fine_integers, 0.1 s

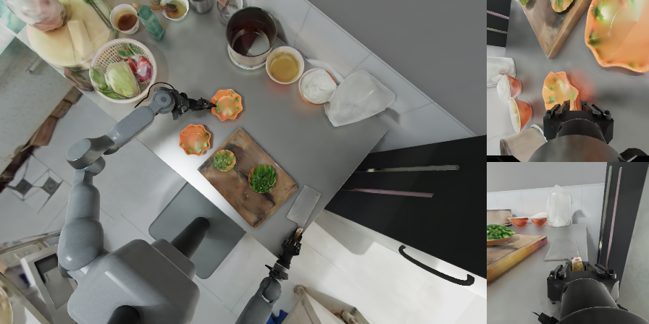R 437 -387 7, 95 15 -27, 16 -99 0, 26. L 637 340 30, 51 -44 -74, -54 51 -67, 26. Camera 472 6 1230, 4 3 -100, 64 -77 0
43713,-38743,657,-24231,-1993,-18353,2642,63671,33976,3015,-10712,24413,-9276,2594

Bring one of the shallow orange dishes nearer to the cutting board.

43737,-38743,659,-24244,-1995,-18335,0,63723,34069,3050,-10734,24384,-9274,0
